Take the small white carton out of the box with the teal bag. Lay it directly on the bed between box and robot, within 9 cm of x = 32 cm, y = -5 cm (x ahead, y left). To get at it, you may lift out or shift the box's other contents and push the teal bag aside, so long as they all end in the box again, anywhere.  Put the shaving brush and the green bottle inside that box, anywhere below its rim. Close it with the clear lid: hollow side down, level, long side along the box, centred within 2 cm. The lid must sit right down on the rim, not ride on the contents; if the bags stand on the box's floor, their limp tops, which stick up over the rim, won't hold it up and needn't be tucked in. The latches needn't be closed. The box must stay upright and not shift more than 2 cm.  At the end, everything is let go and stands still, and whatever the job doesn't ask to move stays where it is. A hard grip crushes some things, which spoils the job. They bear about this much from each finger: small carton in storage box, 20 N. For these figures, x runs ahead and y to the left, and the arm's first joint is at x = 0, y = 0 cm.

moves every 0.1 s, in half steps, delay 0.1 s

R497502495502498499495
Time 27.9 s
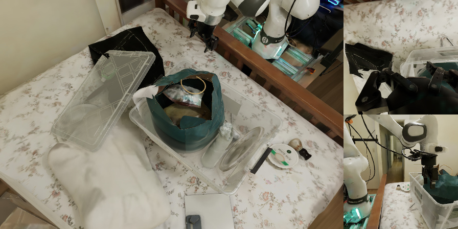C563 R529701433486598511564517425088e633593484

R493506490502498499495
R485514476505494497480
R474520464507490497485
R464524451509488496470
R454528444511486495480
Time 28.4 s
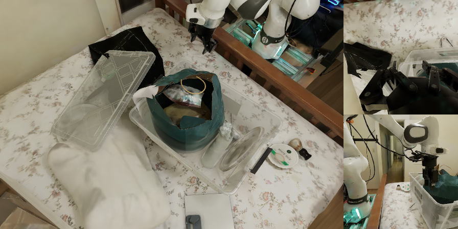C563 R529704430488598513566518427067e629593481

R449530442513484494466
R447530443514484493472
R448530445514482493464
R450530446516482492473
R456536452518482492466
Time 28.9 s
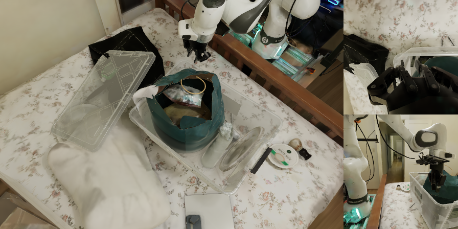C563 R523709421489598516572519433030e618594473

R457542456518482492475
R462560467520480491484
R468576475521478488493
R476562487517482490500
R481568491517482490500
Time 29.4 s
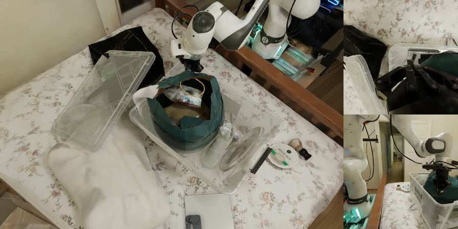C563 R518720414492597523579521443000e606599463

R482570495516482492500
R483566497516482492500
R486570489514482493500
R486572480512482492500
R488556461505488491500
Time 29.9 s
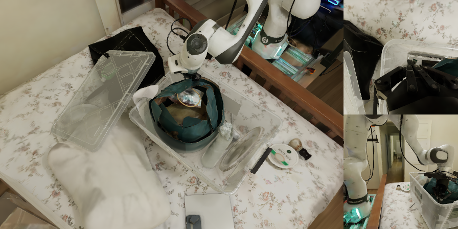C563 R517733414495595531585520451000e597604456

R491538447498494492500
R494522435492498493500
R499512428489502492500
R504508423487504491500
R506510422489504490500
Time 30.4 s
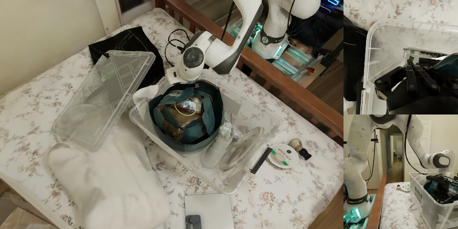C563 R518741405499596529587516453000e591609451

R506512422489506490500
R507514421489506490500
R511514424491508491500
R511512429491508491500
R510510440492508493500
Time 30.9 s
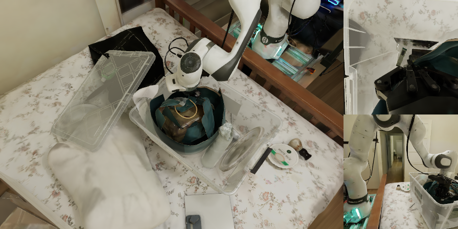C563 R519743395502597524586510450000e589612448

R509504443493508494500
R509500449493510494500
R510498451492510497500
R511498453492510497500
R510498456492510497500
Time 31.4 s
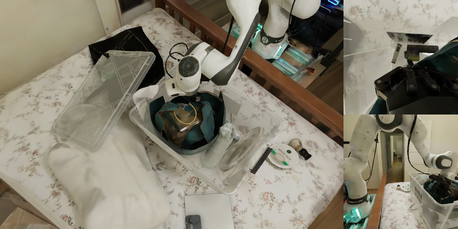C563 R520744390505598520584506447000e588614446

R509498454492510497500
R509498454492510497500
R508500456493510499500
R507500464495508498500
R504500467495506498500
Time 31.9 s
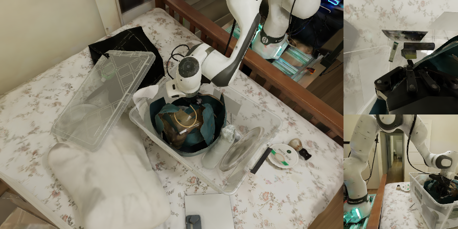C563 R521744386507598518583504444000e587614446

R503500470496506500500
R502498472496506500500
R502498472496504500500
R502500475
R500500482
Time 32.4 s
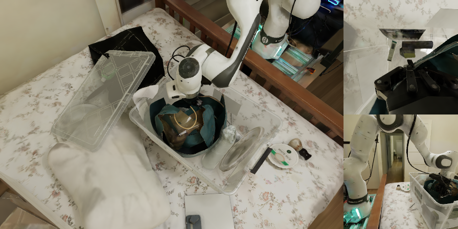C563 R522743384507598516582503442000e587614446

R498502492
hold
hold
hold
hold
R493500510503504501514
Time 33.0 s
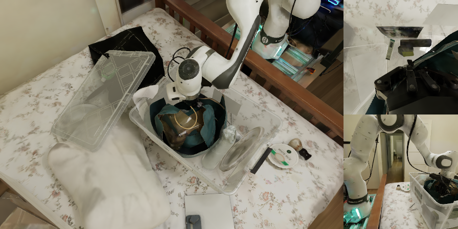C563 R522744382508598516581503442000e587615445

R489502519504508500500
R478510543512518501509
R469516565517526503500
R465526581521530503507
R464534588526530503509
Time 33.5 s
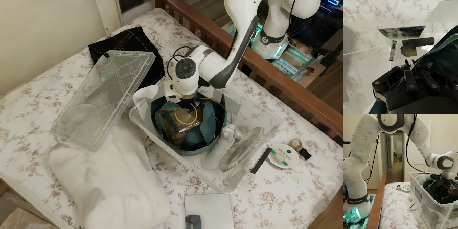C563 R519745386508598517575505434013e586616445

R470546578525522506518
R478556566524516509512
R485566553523510511510
R485570544519508513500
R486574540518506514508
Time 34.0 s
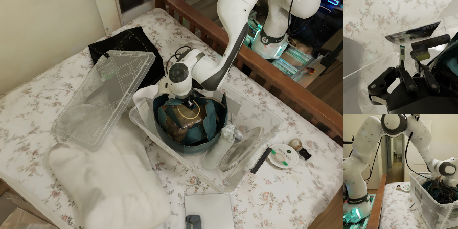C563 R515755394508597525565514425034e582621442

R485572538518504514508
R487554535514502511506
R489548529513500509500
R489540527511498508500
R489536527510498507500
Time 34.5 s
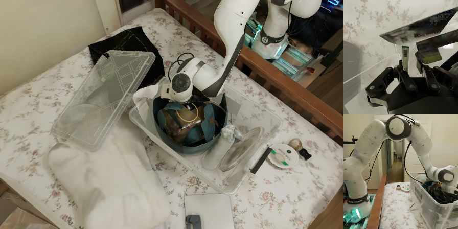C563 R514767397504596529560521423042e580627438

R490526527510498507500
R493522528509498505500
R494520525509496505500
R494520525509496505500
R495520527509496505500
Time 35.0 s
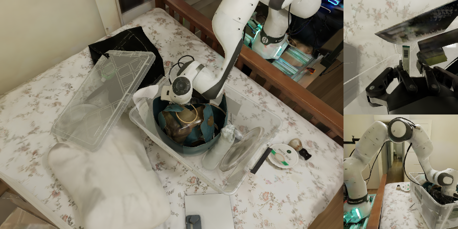C563 R513771398503595530559522423042e579629436

R494518525508496503500
R496518524508496503500
R496516524508496503500
R496512524508496503500
R496510524508496503500
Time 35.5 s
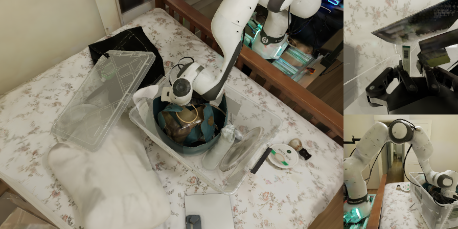C563 R513774398503595530559523423042e578631436

R495506522508496503500
R495502522508496503500
R493500523508496503500
R494498525508496503500
R495496522506498504500
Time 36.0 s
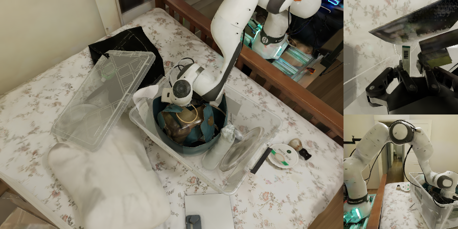C563 R513775399502595531560524424042e578631435

R498496519
R504496514
R506498508
R507498506
R506496504
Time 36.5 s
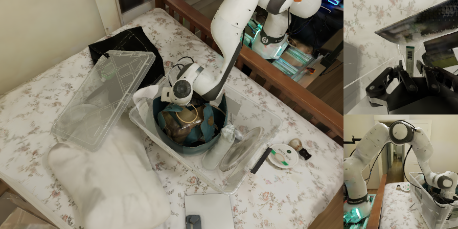C563 R512775401500594533560526424042e578631435

R504494503
R503494501
R503494501
R503494501
R502494499
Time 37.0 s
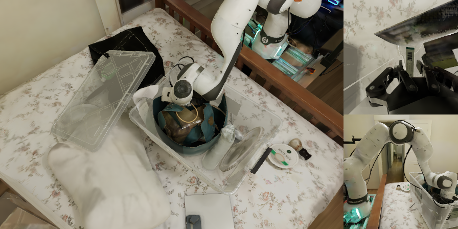C563 R512775401501594533560526424042e578631435

R500496500
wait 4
R500506500
R502510499
R502516499
R502522499
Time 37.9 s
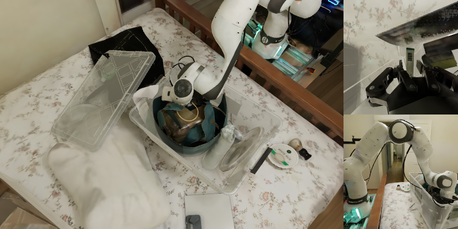C563 R513775402501594533560526424042e578631435

R501522497
R498528496
R497532495
R495532494
R495532494
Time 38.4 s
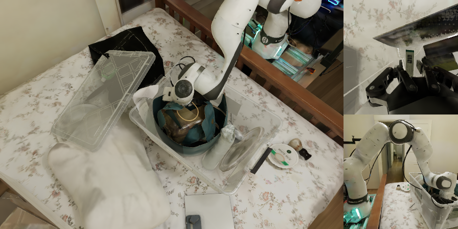C563 R514776402501594533560526424042e578631435

R494534492
R492532493
R491532491
R491534491
R489530492
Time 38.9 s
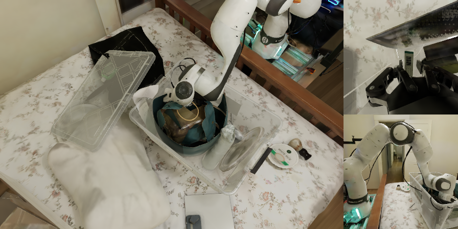C563 R515780403502594533560526424042e577633434

R493528486496498497500
R496524482490496493500
R500520476487494491500
R505516473482494486500
R508514474484494485500
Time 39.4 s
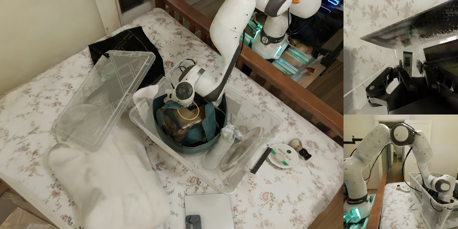C563 R515781402502595532561524424042e576634435

R510512475482496484490
R511510473481494483490
R511510473482496484492
R510508475482496486500
R509506476486496489500
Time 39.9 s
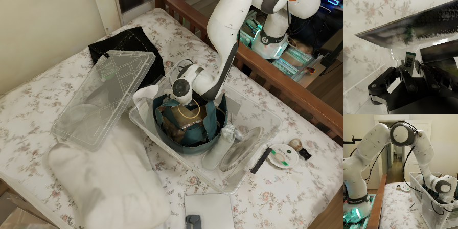C563 R517782400508596526564515425032e574634437

R508506479487496491500
R507506481489498492500
R505506482490498493500
R504506485490498493500
R504506485490498493500
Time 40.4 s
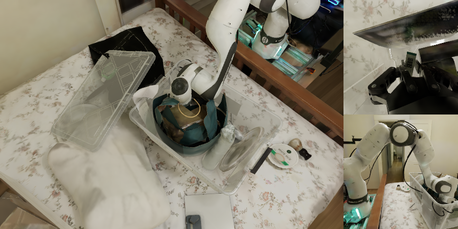C563 R518782399509597524565512425031e573634439

R503506488493500494500
R502504490
R501504493
R499504494
R498504496
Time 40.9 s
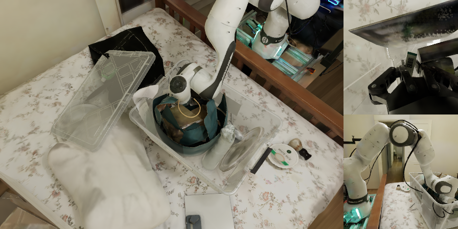C563 R518782398512597520565508425031e572634440

R498504496
R498504496
R498504496
R498504496
hold
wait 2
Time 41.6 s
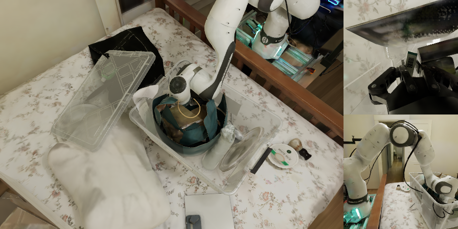C563 R518783397512597520565508425031e572634439

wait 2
R500500500500500500493
R500500500500500500493
R501498502500500500494
R500500504
R500500504
R500500504
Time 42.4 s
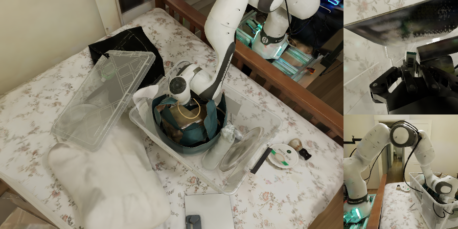C563 R518783397512597520565507425023e572634439

R500500504
R500500504
R500500504
R500500504
R500500504
R500500504
R500500504
R500500504
R500500504
R500500504
R500500504
R500500504
R500500504
R500500504
R500500504
R500500504
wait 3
R501490502500496500500
R501480502500492500500
R503456501499488498500
R502432499499484498500
R501404497499488498500
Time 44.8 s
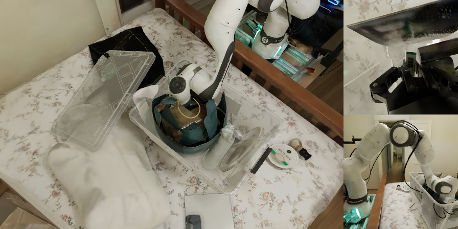C563 R518782398512597520568507427023e573632440

R502382495499492498500
R506360495
R511346495
R516336497
R519330498
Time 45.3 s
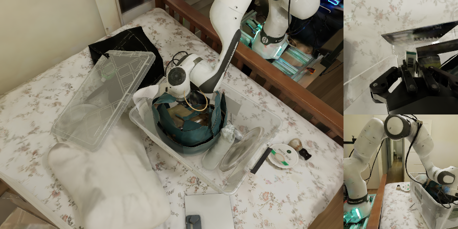C563 R516764398511597522570508429023e578624444

R526330503495500498500
R529332511492500497500
R535334519489500496500
R536336525489502496500
R538342529489502496500
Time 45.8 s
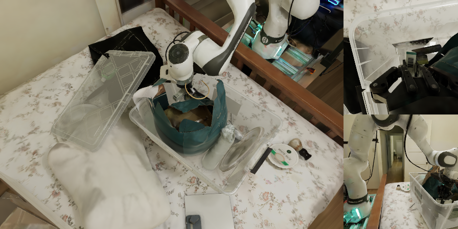C563 R517736400512597520570506429023e589610452

R537348527489500496500
R533378520490500498500
R530408512490500498500
R526444503493500499500
R521470497
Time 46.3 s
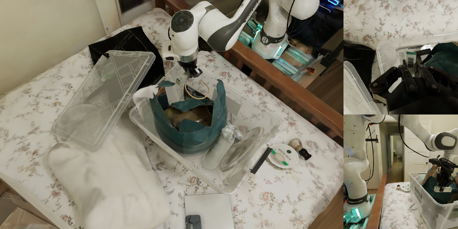C563 R521712405513598516569503428023e600601461

R514484493
R512488492
R511486490
R508486489
R507486492
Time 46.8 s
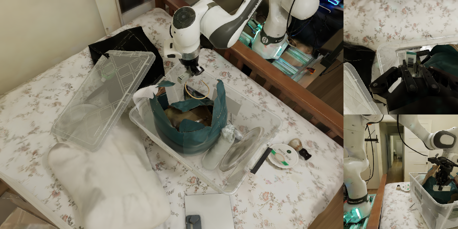C563 R522712405513598516569502428023e601600462

R505488496
R504492498
R503496501
hold
hold
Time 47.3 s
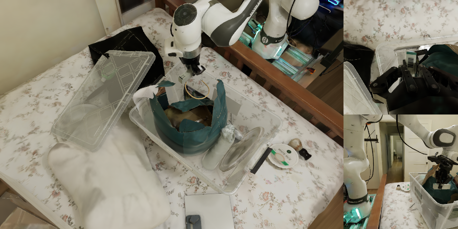C563 R523710404513598514569501428023e603600463

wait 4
R508500507
R519498517
R543496535
R560492549
R567490553497498504500
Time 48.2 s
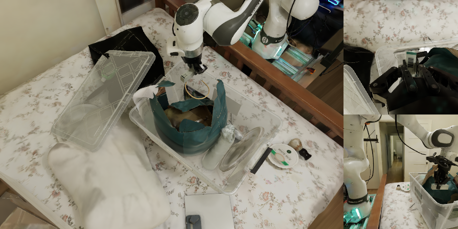C563 R526711407515598515569501428023e605599464

R571488557495498504500
R575488560494498507500
R576488564494500507500
R577494565494500507500
R577498565494500507500
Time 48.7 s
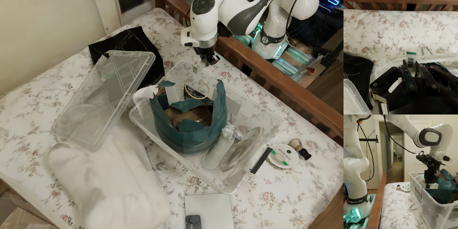C563 R540709417515598515570500429023e618594472

R570500560494500507500
R567514559493500508500
R565526558492500506500
R551526547492500506500
R544542541494500505500
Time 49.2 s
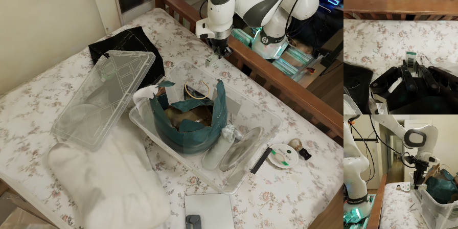C563 R555712429515598514570500429023e632593480

R537554536494498507500
R529552528494498505500
R522564523495500504500
R517572518495500504500
R514580516495500504500
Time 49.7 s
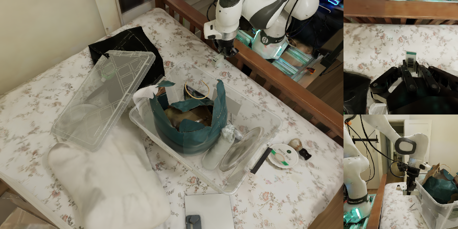C563 R562722435513598514570500429023e636593482

R510588513
R505596511
R502600510
R497602508
R494604507
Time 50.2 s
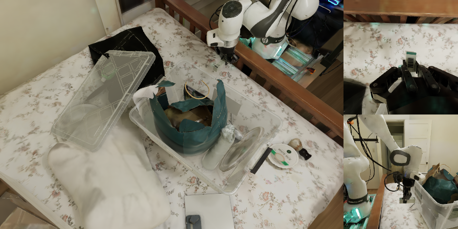C563 R566737438513598512570500429023e631593479

R492606506
R489608505
R487610501
R487612500
R486610498
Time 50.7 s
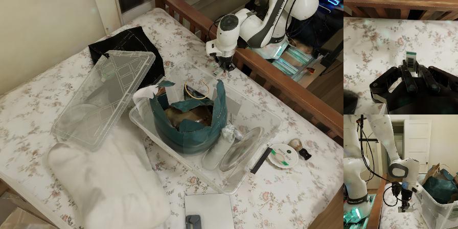C563 R568754440513599511571499430023e615595471

R484604494
R481594493
R480582490
R480562490
R481552489
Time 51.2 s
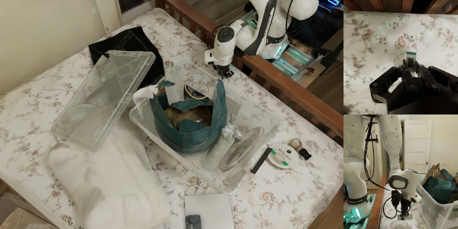C563 R568770441514598511571498429023e597602462

R481544489
R481538489
R484536490
R485534492
R485526492
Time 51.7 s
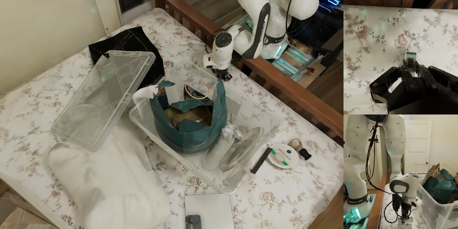C563 R568775440514598511571498429023e591606459

R485526492
R485526492
R486524493
R486520493
R486516493
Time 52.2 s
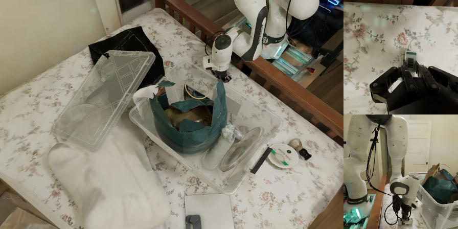C563 R568778440514598511571498429023e588609457

R486514493500500504527
R486512493501500506527
R486510493501500506525
R489510494502502504516
R493506494501502502508
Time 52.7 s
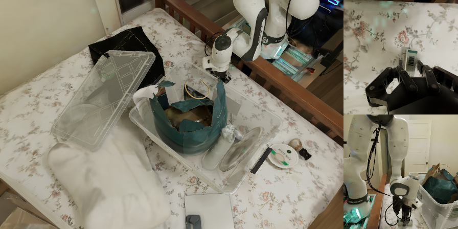C563 R566779440512599512571499429047e587610455

R496504497
hold
hold
hold
hold
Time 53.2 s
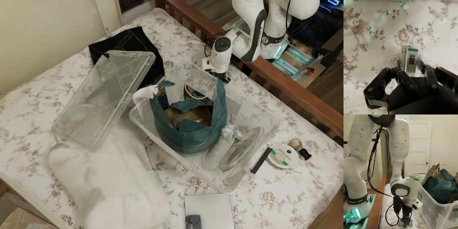C563 R566780439512599512570500429051e587610455

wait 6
R502488499
R502480499
R502454499
R503430501
R517406483497502499500
R530392466495504498500
R550384441491506500511
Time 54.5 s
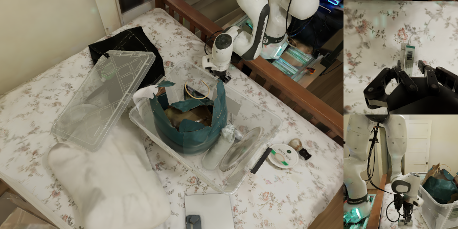C563 R565774437511599511570500428051e593606458

R562382425487506500511
R572386418485506501517
R576392416485506501509
R575410425485506501508
R574428432487504501500
